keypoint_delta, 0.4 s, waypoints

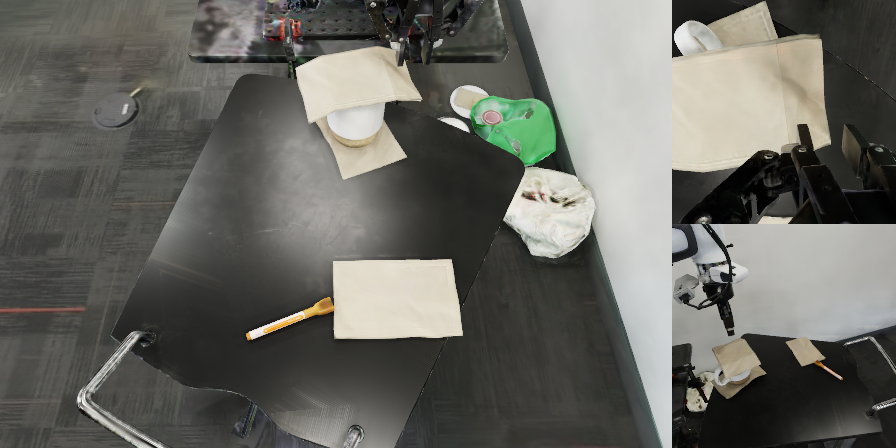R 97 398 452, 0 100 -1, 100 0 8, 30. Camera 557, -1 89 46, 100 1 0

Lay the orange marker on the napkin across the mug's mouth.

R423500354501500534497500475
